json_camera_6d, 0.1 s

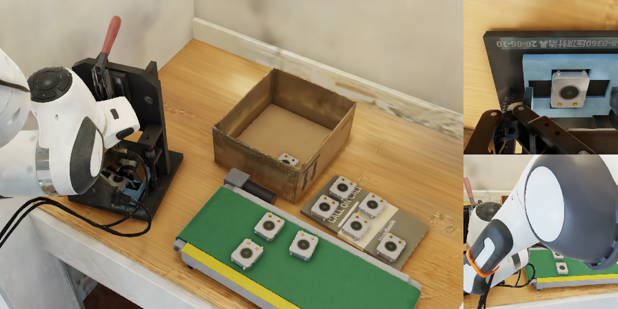R -222 44 1105, 9 42 90, -95 -22 20, 81. Camera 899, 0 -67 -74
{"arm": {"position": [-0.222, 0.044, 1.105], "rotation": [-0.286, 0.880, -0.378, -0.954, -0.223, 0.201], "gripper": 0.081}}

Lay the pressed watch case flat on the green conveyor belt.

{"arm": {"position": [-0.222, 0.045, 1.103], "rotation": [-0.288, 0.878, -0.382, -0.953, -0.224, 0.203], "gripper": 0.082}}
